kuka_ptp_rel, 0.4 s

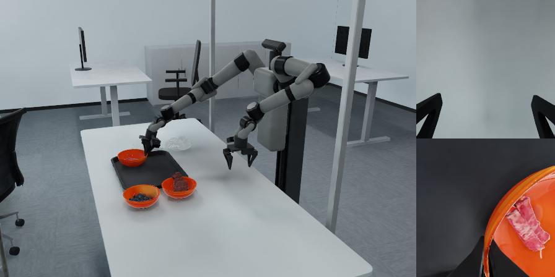R joints -49 17 -49 -52 -29 14 -54, 622 -174 51, 29 3 -96, 95 8 29, 4. L joints -60 90 -78 -128 -4 27 -54, 309 308 140, 2 0 -100, -100 1 -2, 89. Camera 967 1695 823, -33 -88 -34, -94 35 0

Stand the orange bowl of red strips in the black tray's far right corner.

R: PTP_REL {A1 0.22, A2 -1.15, A3 1.37, A4 2.04, A5 -1.37, A6 -1.27, A7 0.08}
R: GRIP(0.0)
L: GRIP(89.2)
